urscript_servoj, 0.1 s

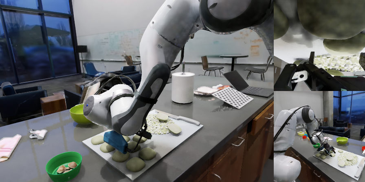R joints 23 29 -3 -112 -50 112 140, 558 29 30, 3 -77 -64, 100 4 0, 81. Camera 51 507 429, 73 -64 -26, -67 -74 -4
servoj([0.4086, 0.5083, -0.0501, -1.9598, -0.8760, 1.9541, 2.4485])
rq_move(21)

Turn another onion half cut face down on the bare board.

servoj([0.3982, 0.4672, -0.0448, -1.9825, -0.8654, 1.9619, 2.3957])
